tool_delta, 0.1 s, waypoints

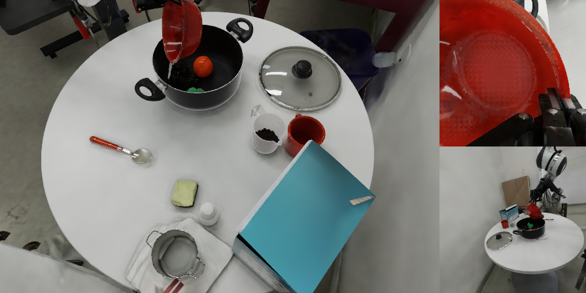R -81 391 557, 72 65 24, 61 -76 23, 4. Camera 674, 0 89 46, 100 0 0

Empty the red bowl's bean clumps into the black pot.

R510457461547500501496
